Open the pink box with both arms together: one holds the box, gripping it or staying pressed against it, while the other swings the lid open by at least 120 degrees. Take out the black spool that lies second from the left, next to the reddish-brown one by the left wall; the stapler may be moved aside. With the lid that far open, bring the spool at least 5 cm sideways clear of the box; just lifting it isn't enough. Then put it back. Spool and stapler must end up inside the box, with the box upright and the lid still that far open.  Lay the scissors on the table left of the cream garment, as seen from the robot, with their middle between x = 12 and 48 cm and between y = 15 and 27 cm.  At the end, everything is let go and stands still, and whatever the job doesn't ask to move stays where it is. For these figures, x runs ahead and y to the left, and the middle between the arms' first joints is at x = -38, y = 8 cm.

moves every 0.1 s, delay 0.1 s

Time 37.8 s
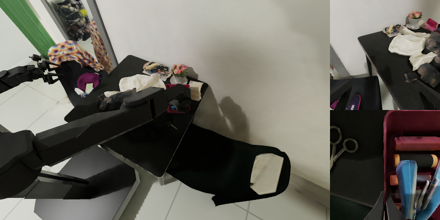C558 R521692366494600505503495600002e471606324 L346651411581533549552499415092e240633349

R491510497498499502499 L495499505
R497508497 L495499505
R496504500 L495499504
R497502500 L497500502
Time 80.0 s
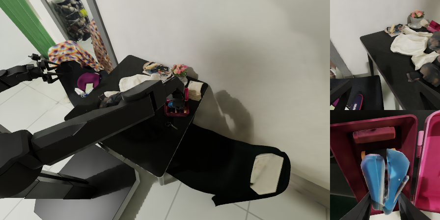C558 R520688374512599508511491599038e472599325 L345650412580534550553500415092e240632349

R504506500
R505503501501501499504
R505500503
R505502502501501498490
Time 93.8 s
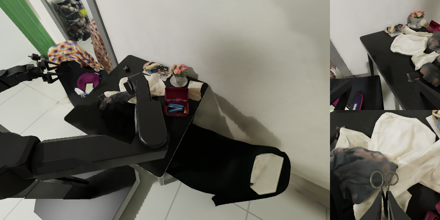C558 R453658384472585545585500553009e489600292 L345650412580534550553500415092e240632349

R465494522502502501492
R469494514
R473494513501499501492e493510516
R476495517501503500492e491512518
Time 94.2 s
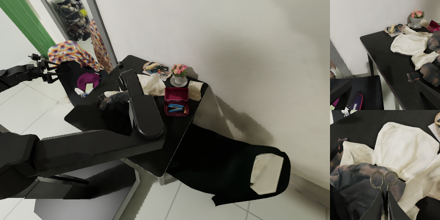C558 R443658390473585546586500550009e486603299 L345650412580534550553500415092e240632349

R465495523502502501492
R471493515
R476493514502500500492
R479495517502504499492
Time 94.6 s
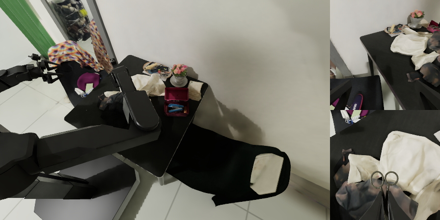C558 R434658397475585547588500547009e482607308 L345650412580534550553500415092e240632349

R466494522502502500492
R473495514
R479497514501501501492e488510516
R481498517501504500492e485512518
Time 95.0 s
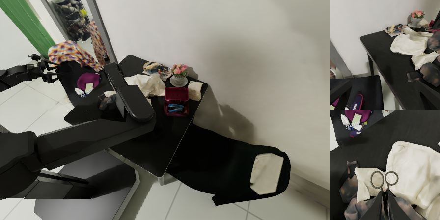C558 R423658403477584548589499545009e476609316 L345650412580534550553500415092e240632349

R467498523501503501492
R474495516
R482499517501502500492
R487504520501505500492
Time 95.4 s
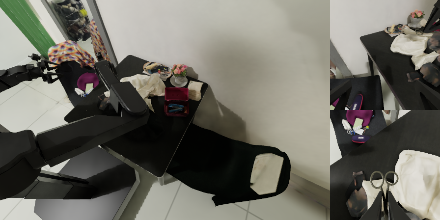C558 R413658409477584549591500542009e469613324 L345650412580534550553500415092e240632349

R475507524501503500492
R478505514
R487513514
R493519518500504499492e482514512
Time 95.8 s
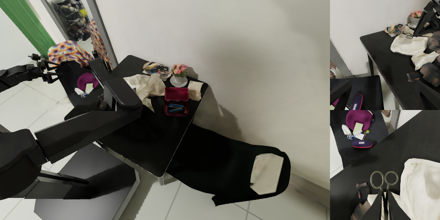C558 R404661416477583551591500541009e462616331 L345650412580534550553500415092e240632349

R486527521499504499492e474518516
R483517512
R494516513
R502522516
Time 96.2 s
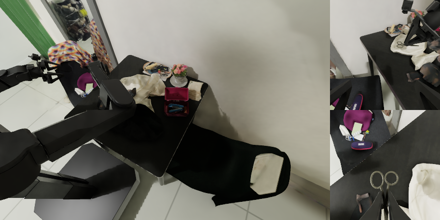C558 R397669421478583551592500540009e454621336 L345650412580534550553500415092e240632349

R499533517500503499492
R496525509
R498524509
R502525514
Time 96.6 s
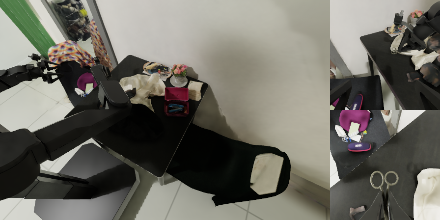C558 R395679426478583551592500539009e448624338 L345650412580534550553500415092e240632349

R500532514
R500525508
R503520507
R505516509
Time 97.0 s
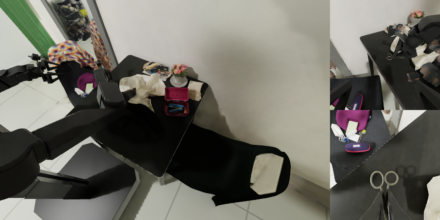C558 R394689429479583551592500538009e442627341 L345650412580534550553500415092e240632349

R503517507
R501516504
R503509503e494506500
R505506503
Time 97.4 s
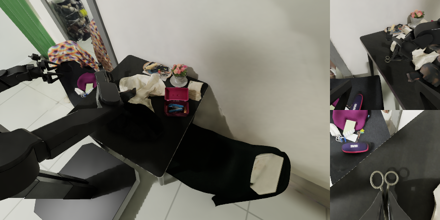C558 R394695431480584551592498538009e438628342 L345650412580534550553500415092e240632349

R503505502
R502505503
R501505503
R502506502
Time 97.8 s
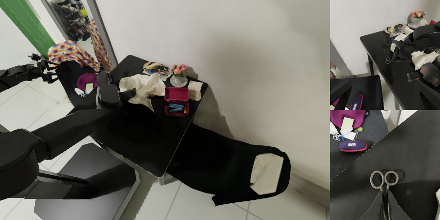C558 R394698431480584551593500538009e437630342 L345650412580534550553500415092e240632349

R502506502
R503503502
R502500502
R502498502
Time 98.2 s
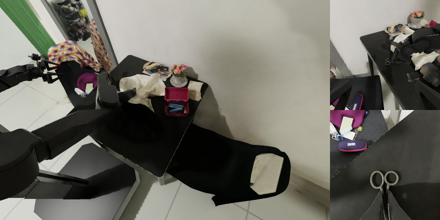C558 R394700431480584551593500537009e436631342 L345650412580534550553500415092e240632349

R502498502
R502498502
R501498501
R501498501
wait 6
R501499500500500500516
R501498500500500500516
R501498500500500500514
R501497500
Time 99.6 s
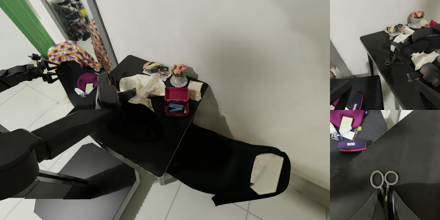C558 R394700431480584551593500537023e436631342 L345650412580534550553500415092e240632349

R501489500
R501482501
R502473501
R508468501
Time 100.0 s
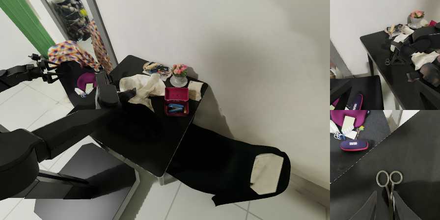C558 R392696430480585550593500538023e438629341 L345650412580534550553500415092e240632349

R509460497
R508454492
R506446489
R505443488
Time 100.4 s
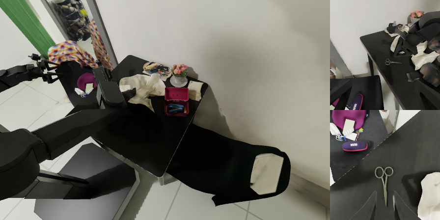C558 R396682427482585549593499536023e445626339 L345650412580534550553500415092e240632349

R502462493e517493493
R500482498e507499496
R501497499
R502503498
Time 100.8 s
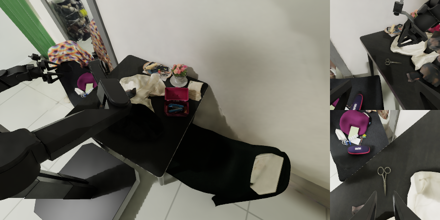C558 R396671426480583552593499538023e450623338 L345650412580534550553500415092e240632349

R502503498
R502503498
R502503498
R502503498
R503503498
R502503499
R501502499
hold
